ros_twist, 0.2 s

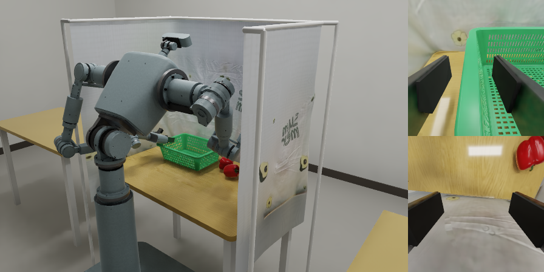R 391 -404 234, -8 -2 -100, 100 3 -8, 88. L 462 342 103, 93 0 -35, 0 -100 0, 53. Camera -968 -1154 874, 72 61 -34, 65 -76 0

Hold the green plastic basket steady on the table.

right_twist: {linear: {x: 0.000, y: 0.000, z: 0.000}, angular: {x: 0.00, y: 0.00, z: 0.00}}
right_gripper: {position: 0.088}
left_twist: {linear: {x: 0.002, y: -0.007, z: 0.003}, angular: {x: 0.00, y: 0.01, z: 0.00}}
left_gripper: {position: 0.014}
